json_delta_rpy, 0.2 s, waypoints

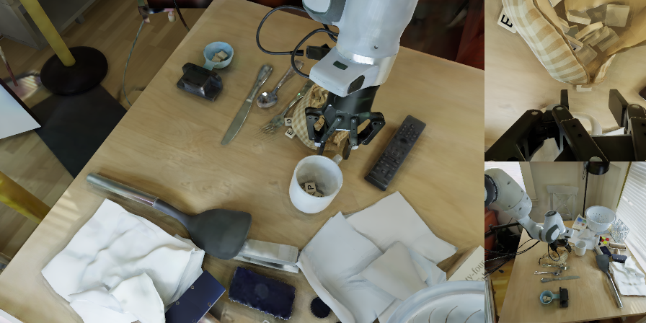R 646 174 47, 30 -5 -95, 9 100 -2, 46. Camera 961 -1 596, -47 0 -88, 0 100 0

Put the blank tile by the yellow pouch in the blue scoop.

{"arm": {"position": {"x": 14.1, "y": 4.5, "z": -19.3}, "rotation": {"roll": 0.9, "pitch": -1.3, "yaw": 0.4}, "grip": 0.51}}
